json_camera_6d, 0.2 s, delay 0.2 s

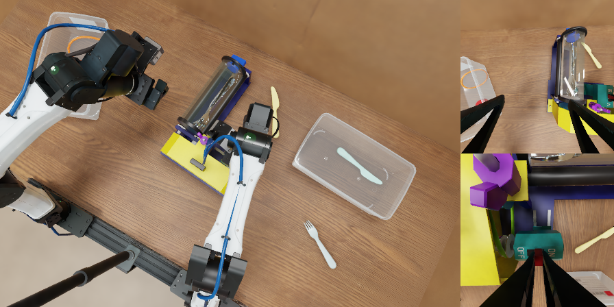R 18 -2 839, -14 6 99, 57 -81 13, 12. L -194 -175 727, 26 -25 93, 83 55 -9, 92. Camera 959, 0 -16 -99
{"right": {"position": [0.018, -0.002, 0.839], "rotation": [-0.811, -0.580, -0.080, 0.569, -0.812, 0.129], "gripper": 0.012}, "left": {"position": [-0.194, -0.175, 0.727], "rotation": [0.493, -0.796, -0.350, 0.829, 0.552, -0.087], "gripper": 0.092}}

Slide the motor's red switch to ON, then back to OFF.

{"right": {"position": [0.007, 0.014, 0.836], "rotation": [-0.804, -0.589, -0.085, 0.574, -0.805, 0.149], "gripper": 0.007}, "left": {"position": [-0.194, -0.175, 0.727], "rotation": [0.493, -0.796, -0.351, 0.830, 0.551, -0.086], "gripper": 0.093}}
